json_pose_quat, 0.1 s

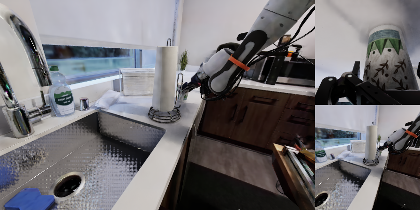R 636 -310 64, 63 -31 -72, 44 90 0, 87. Camera 421 481 299, 42 -82 -39, -88 -47 4
{"arm": {"position": [0.636, -0.310, 0.064], "rotation": [0.367, 0.209, 0.902, -0.085], "gripper": 0.087}}

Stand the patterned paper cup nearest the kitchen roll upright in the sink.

{"arm": {"position": [0.637, -0.310, 0.064], "rotation": [0.370, 0.208, 0.901, -0.088], "gripper": 0.079}}
